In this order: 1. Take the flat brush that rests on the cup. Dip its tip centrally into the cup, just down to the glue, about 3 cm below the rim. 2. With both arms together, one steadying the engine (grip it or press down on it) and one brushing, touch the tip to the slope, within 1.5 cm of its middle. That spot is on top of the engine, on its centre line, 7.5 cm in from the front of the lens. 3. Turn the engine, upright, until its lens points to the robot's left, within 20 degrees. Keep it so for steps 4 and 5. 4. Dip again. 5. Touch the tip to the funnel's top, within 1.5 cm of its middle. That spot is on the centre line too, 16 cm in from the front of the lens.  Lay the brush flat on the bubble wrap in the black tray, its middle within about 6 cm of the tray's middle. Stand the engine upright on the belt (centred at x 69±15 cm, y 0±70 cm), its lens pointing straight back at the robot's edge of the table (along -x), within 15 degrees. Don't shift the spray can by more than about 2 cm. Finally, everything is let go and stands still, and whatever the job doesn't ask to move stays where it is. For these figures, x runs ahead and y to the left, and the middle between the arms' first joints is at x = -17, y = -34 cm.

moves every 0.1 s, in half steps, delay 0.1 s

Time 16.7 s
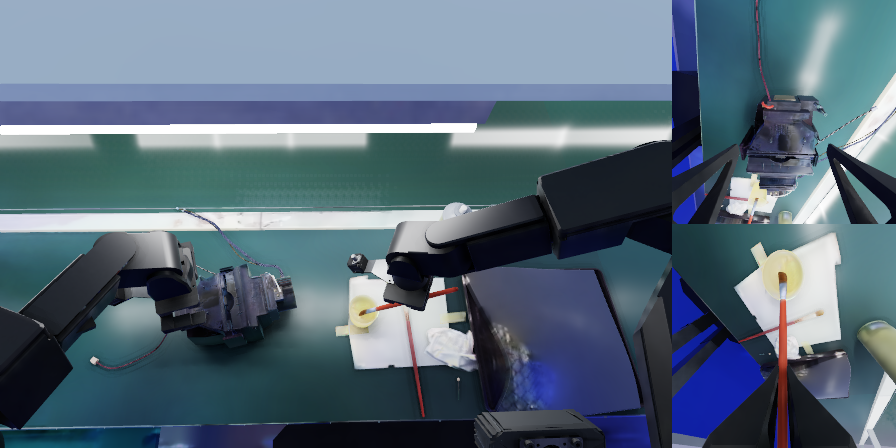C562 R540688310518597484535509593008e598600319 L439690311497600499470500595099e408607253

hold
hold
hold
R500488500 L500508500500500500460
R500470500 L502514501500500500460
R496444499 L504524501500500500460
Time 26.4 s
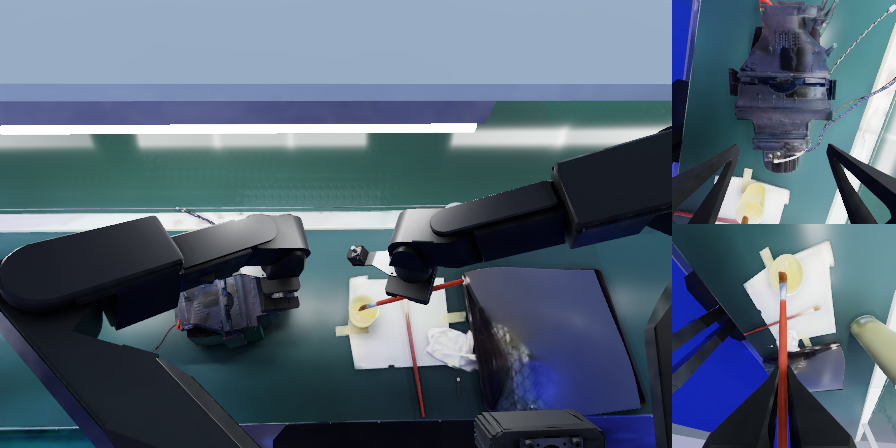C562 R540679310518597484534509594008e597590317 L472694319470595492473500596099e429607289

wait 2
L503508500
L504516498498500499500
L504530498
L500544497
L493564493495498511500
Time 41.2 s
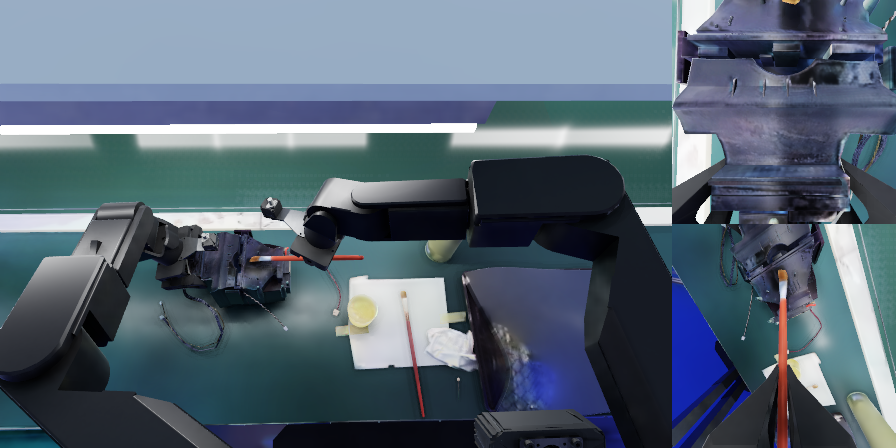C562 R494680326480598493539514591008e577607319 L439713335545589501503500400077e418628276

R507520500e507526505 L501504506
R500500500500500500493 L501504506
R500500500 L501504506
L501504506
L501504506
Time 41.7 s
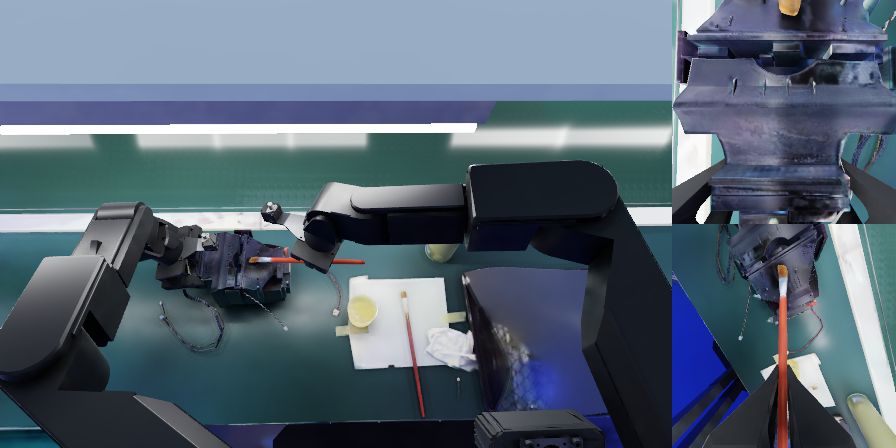C562 R494681326481598494539513591008e579609320 L439713335545589501503500400077e418628276

L501504506
L501504506
R513486499 L499502504
R525470496 L500502503
R546460486500500503493 L502494501501500498490
R565456480503500507493 L500486500500500497490
R589474460505500511493 L503460502500496493490
R603486445506498512493e624508502 L504434508501490491490
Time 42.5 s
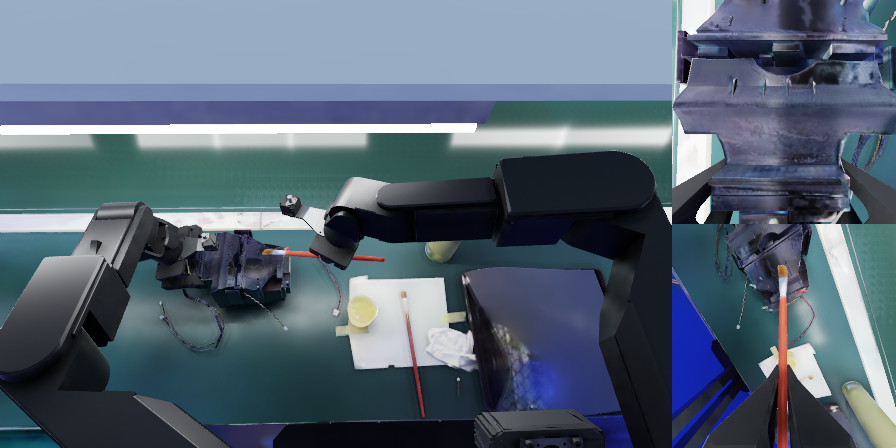C562 R506675325476597499543511590008e592606320 L439713334545589500504498400077e418627275

R613498438506496509493e630520496 L507408522506478492490
R608506437504496512493 L510382544513470489490e479454468
R611520444505496511493 L521382567516462492490e487448481
R616528457506498509493 L522400572510454500490
R621536463504498508493 L532430572504452501490
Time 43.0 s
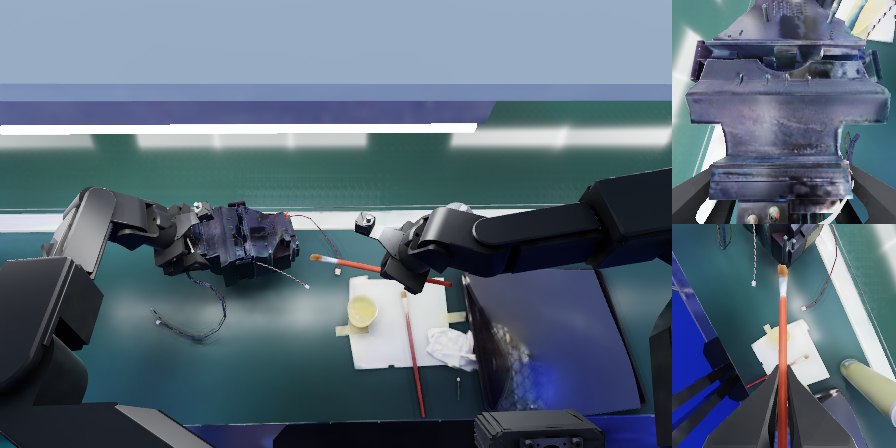C562 R532675318466594509542507590008e622609315 L442694344546587517538498408077e415621272

R620538465503500507493e631542446 L548442573506450499490
R619538467503502507493e631544433 L564452582507452497490
R616540464500502510493 L579452585508454496490
R616534472504502508493 L588460594508454496490
R616534474504504508493 L603460597509458494490
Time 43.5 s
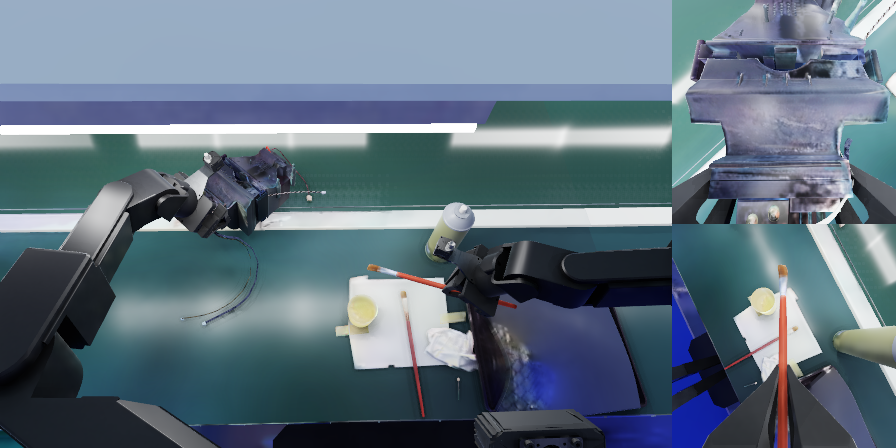C562 R561683315458589517542503590008e653616299 L447691363526589537582500442077e419620277

R616538472501504508493 L605464604509456494490e551524570
R617538473503504507493e599516377 L602466609509454494490e564532579
R619538477504506508493e587512373 L599482606509454491490
R618538483503510510493 L589498602506454495490
R626536496505512506493 L562516593505458496490
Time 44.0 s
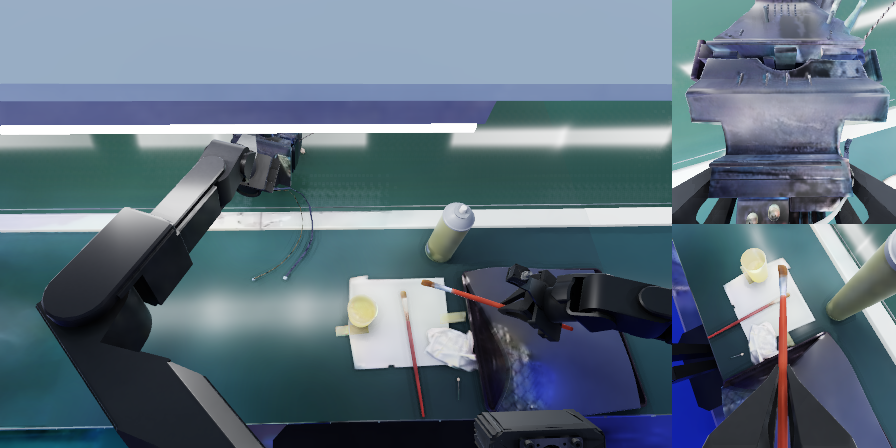C562 R587691308449583521541502591008e675617272 L467692386506589546599501484077e434627294

R626538496505510506493 L547532582503464495490
R622546491502510504493 L527548558501474496490
R616546492502510504493 L513554541500482497490
R599546492500510503493 L501548523498490496490
R587548491498510499493 L495534518498494496490
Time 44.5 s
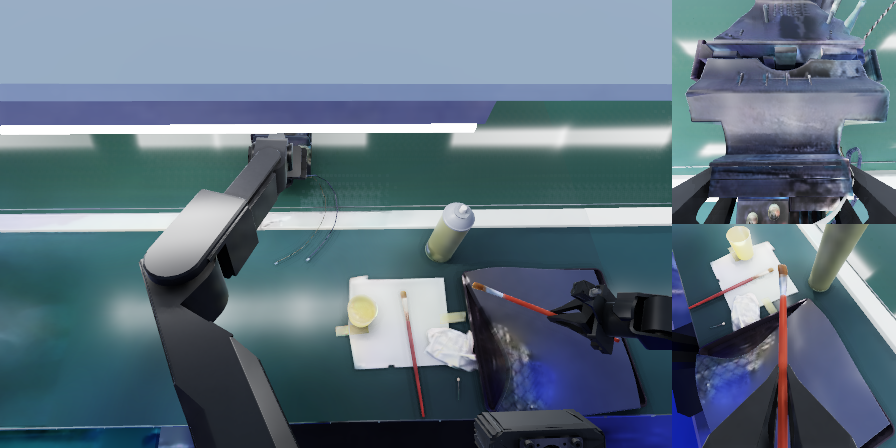C562 R612698307444578528544500590008e683614253 L474707396498589545600501501077e452635306

R571546489 L497526510498494496490
R562546488 L501528506e519526504
R547542492498504499493 L500526500e513524499
R532540493 L502520501
R517532493 L500510503
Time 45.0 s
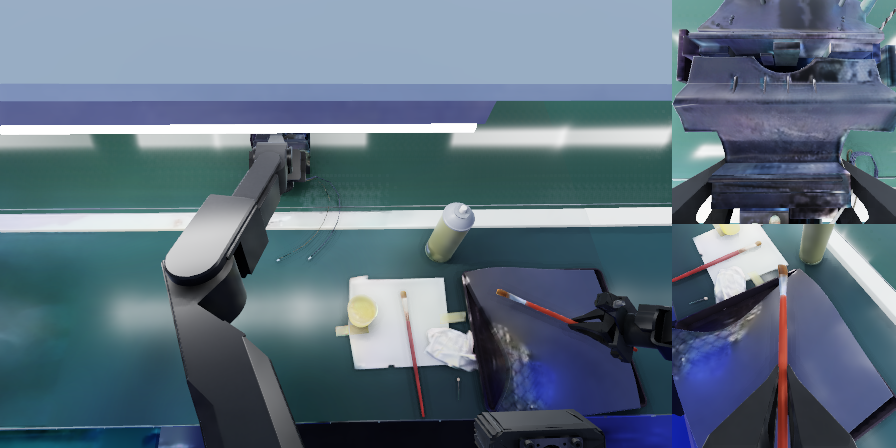C562 R623707306444577530546499589008e683614250 L474712398499590544600500503077e456639307

R509526494 L502508504
R501516496 L502506501
R501510496 L502506501
R502506497498502499526 L504504501498500499524
R502506497498502499526 L503504500498498499524
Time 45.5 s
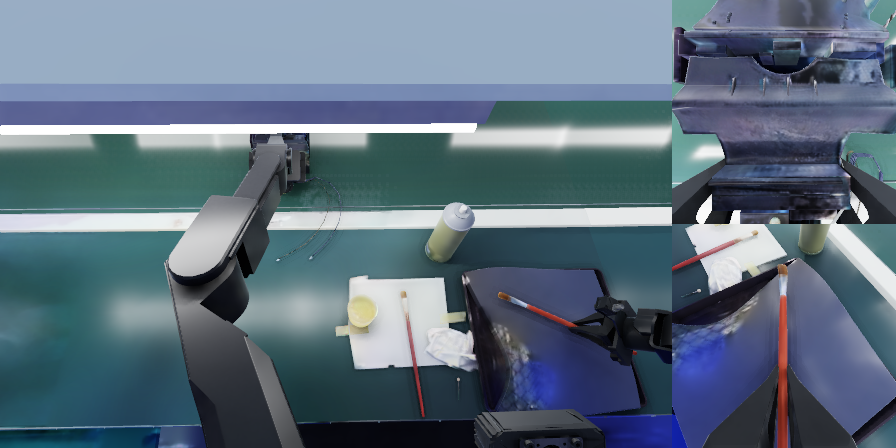C562 R624709306444577530547499588012e683615251 L473713398499590544600500503077e457640307

R500506493497500500521 L504502501498498499522
R499504494497500500505 L509498501501500498505
L509498501
L509498501
L506498502
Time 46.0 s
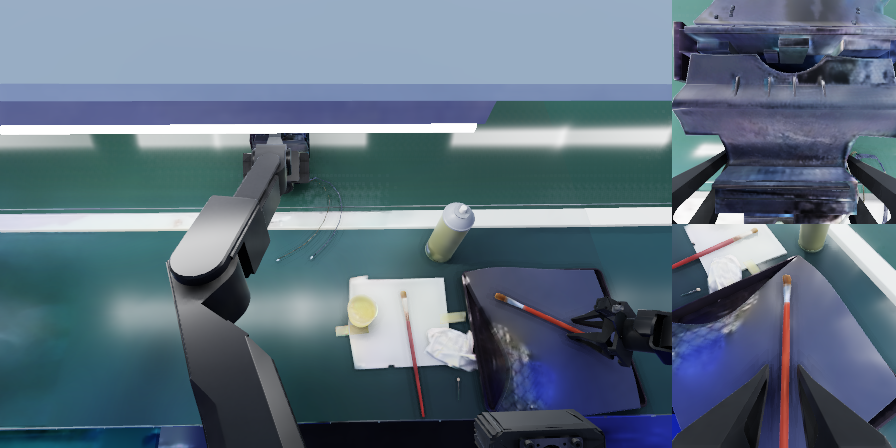C562 R624710305444578530546500589032e683615251 L473714398498590544600501504098e458640308

L506498502
L506498502
hold
hold
R500480500 L501474488
R500460500 L502450477
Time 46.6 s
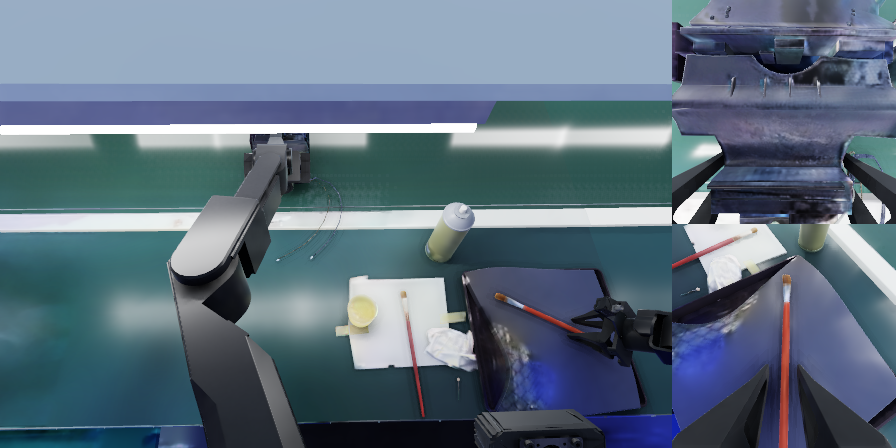C562 R624711304445579528546501589032e683614249 L473713398497590543600501506098e455639306

R499428504 L505418462
R500404507508500503500 L495396455
R503398502508500503500 L505386452506506499500
R507400497505500503500 L513396448506508499500
R507420500508500503500 L514424456506508499500e450478467
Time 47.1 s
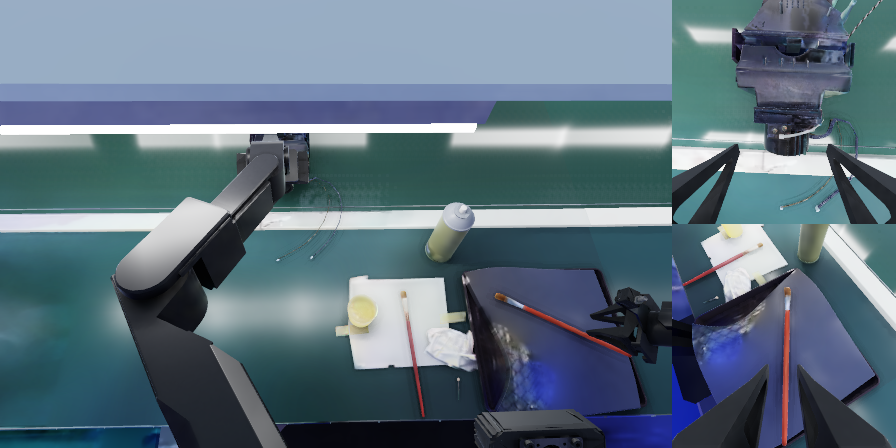C562 R627693303446580526546502589032e685610240 L473696385497591542600500506098e442633300

R503440502508500503500 L508444469506506499500e462488473
R497466498 L500468486
R494478501 L494486491
R494486501 L488490499
R496486499 L488490499
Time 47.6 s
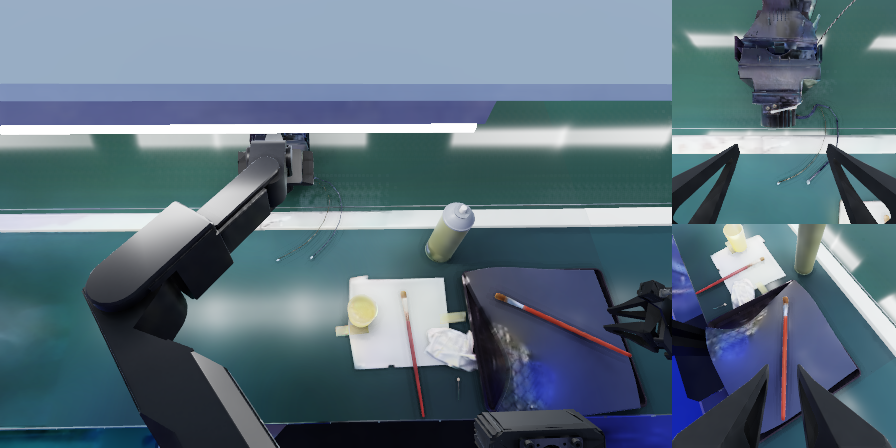C562 R628688303445579528547501588032e685609233 L476690381500590543600499503098e437631297

R494486501 L487490501
R494486501 L488490499
R496490499 L490494500
R497494498 L494494501
L499496502
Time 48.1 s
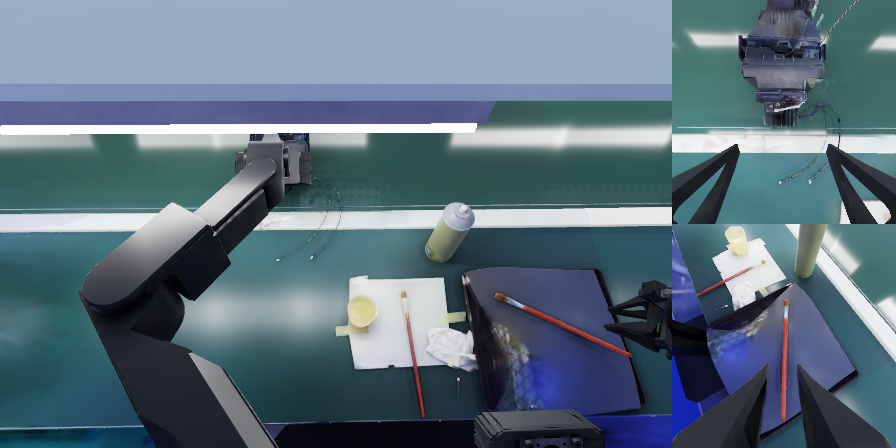C562 R628686303445578529546500589032e685609232 L475690380499590543600499504098e436631296

L499496502
L499496502
L499496502
L499496502
L499496502
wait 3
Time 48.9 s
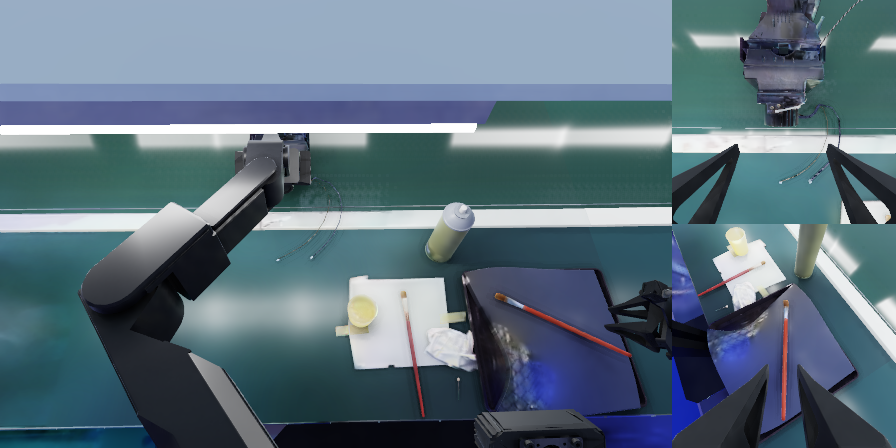C562 R628686303445578529546500589032e685609232 L475689381499590544600499504098e436630296

hold
hold
hold
hold
hold
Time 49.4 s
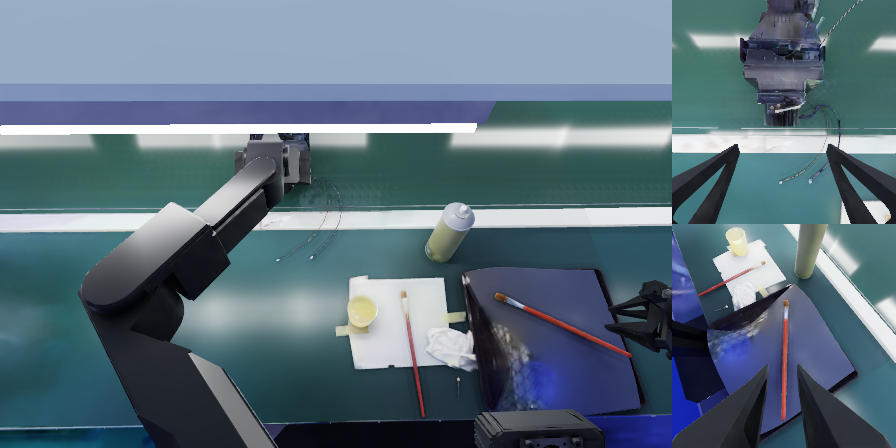C562 R628686303445578529546500589032e685609232 L475689381499590544600499504098e436630296

hold
hold
hold
hold
hold
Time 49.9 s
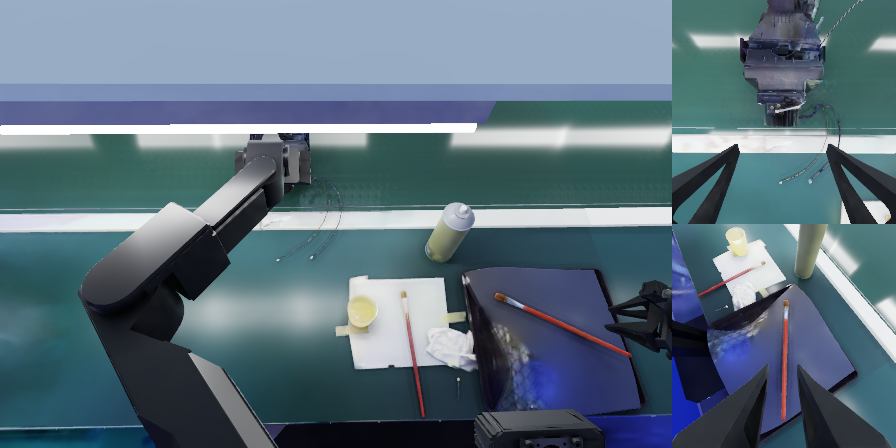C562 R628686303445578529546500589032e685609232 L475689381499590544600499504098e436630296

done
